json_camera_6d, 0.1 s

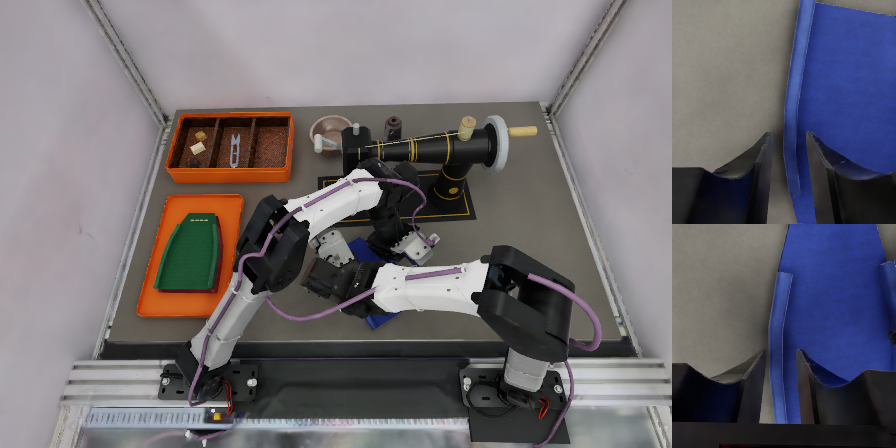R 33 139 869, -7 -13 99, 88 -47 0, 26. L 133 79 894, 40 77 49, -74 59 -33, 27. Camera 858, -4 -49 -87
{"right": {"position": [0.033, 0.139, 0.869], "rotation": [-0.463, -0.875, -0.143, 0.884, -0.468, 0.002], "gripper": 0.026}, "left": {"position": [0.133, 0.079, 0.894], "rotation": [0.541, 0.231, -0.808, -0.740, 0.588, -0.327], "gripper": 0.027}}

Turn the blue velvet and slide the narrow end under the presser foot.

{"right": {"position": [0.046, 0.138, 0.844], "rotation": [-0.450, -0.881, -0.148, 0.888, -0.459, 0.035], "gripper": 0.026}, "left": {"position": [0.111, 0.062, 0.880], "rotation": [0.809, 0.051, -0.585, -0.443, 0.707, -0.551], "gripper": 0.028}}
